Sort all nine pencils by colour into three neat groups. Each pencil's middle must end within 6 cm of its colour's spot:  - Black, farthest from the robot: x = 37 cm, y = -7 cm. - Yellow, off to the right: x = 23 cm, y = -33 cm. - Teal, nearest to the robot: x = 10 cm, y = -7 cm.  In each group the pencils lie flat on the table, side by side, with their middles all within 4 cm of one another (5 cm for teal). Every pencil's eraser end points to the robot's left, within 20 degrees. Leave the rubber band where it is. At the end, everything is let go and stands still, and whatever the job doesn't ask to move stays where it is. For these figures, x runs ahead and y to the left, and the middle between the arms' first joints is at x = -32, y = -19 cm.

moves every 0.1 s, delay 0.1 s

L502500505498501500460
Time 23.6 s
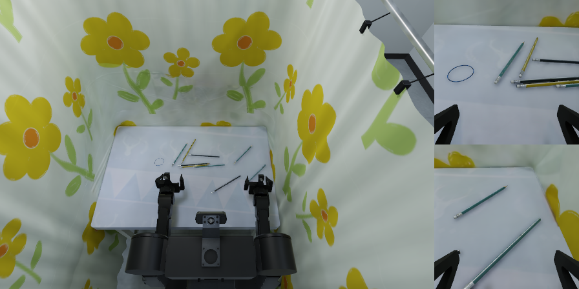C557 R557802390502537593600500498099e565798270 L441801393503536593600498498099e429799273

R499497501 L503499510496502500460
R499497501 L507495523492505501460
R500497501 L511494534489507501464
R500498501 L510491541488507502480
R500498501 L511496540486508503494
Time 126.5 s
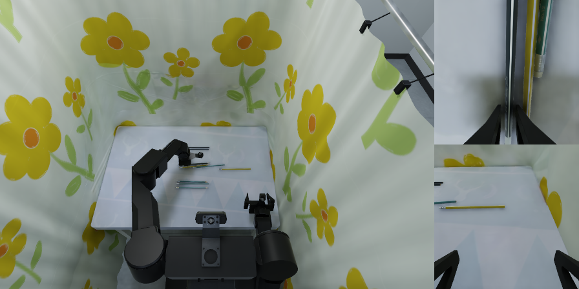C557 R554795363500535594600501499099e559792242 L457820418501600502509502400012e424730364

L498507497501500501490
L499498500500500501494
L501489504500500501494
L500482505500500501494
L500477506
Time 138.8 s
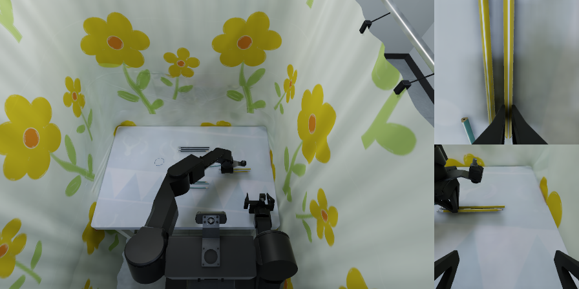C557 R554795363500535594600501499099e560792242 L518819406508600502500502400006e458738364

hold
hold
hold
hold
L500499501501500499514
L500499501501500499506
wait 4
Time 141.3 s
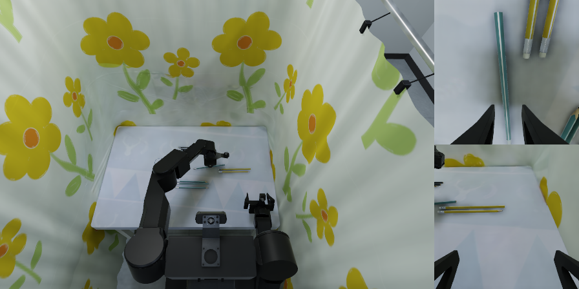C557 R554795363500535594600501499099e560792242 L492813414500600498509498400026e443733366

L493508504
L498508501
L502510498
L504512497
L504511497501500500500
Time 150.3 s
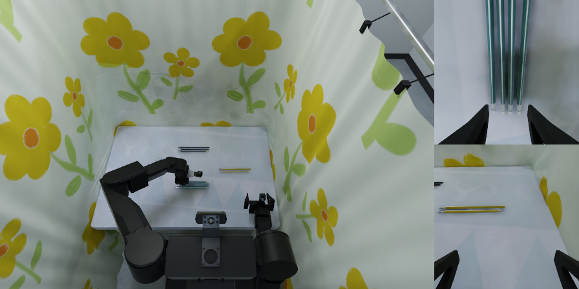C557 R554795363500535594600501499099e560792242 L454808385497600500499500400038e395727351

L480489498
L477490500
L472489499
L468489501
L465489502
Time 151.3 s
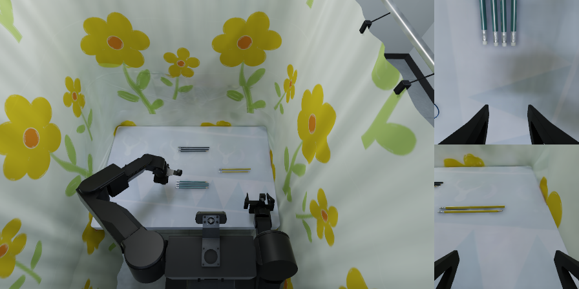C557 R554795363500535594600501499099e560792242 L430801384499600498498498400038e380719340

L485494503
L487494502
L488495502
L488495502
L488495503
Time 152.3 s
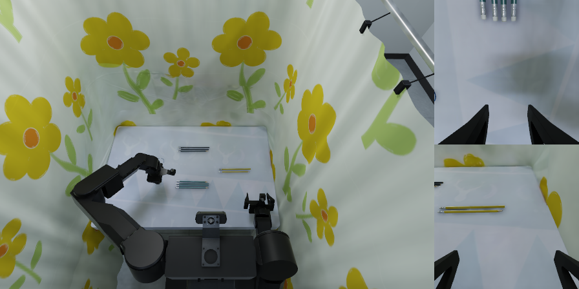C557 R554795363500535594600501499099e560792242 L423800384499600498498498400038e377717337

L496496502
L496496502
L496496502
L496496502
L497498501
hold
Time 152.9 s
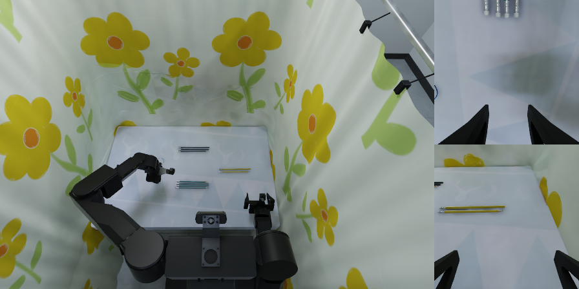C557 R554795363500535594600501499099e560792242 L422799384499600499499499400038e377717337

hold
hold
hold
hold
hold
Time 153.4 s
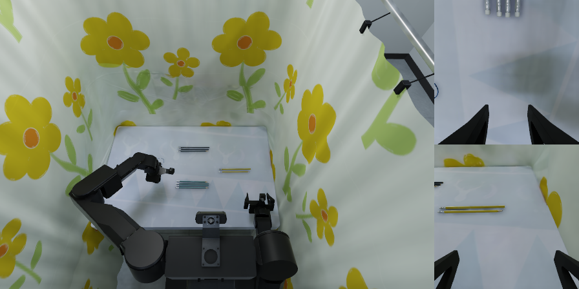C557 R554795363500535594600501499099e560792242 L422799385500600499499499400038e376717336

hold
hold
hold
hold
hold
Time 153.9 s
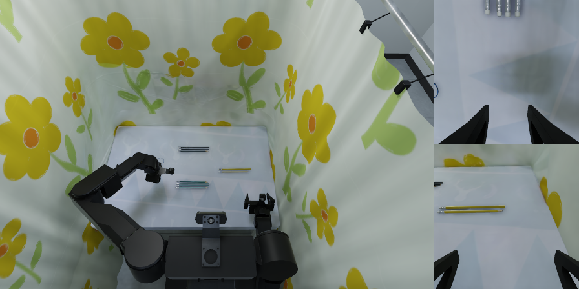C557 R554795363500535594600501499099e560792242 L422799385500600499499499400038e376717336

hold
hold
hold
hold
hold
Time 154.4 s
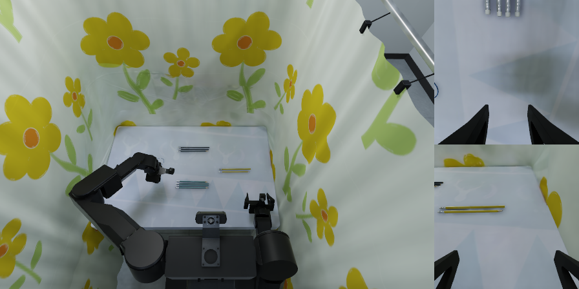C557 R554795363500535594600501499099e560792242 L422799385500600499499499400038e376717336

done
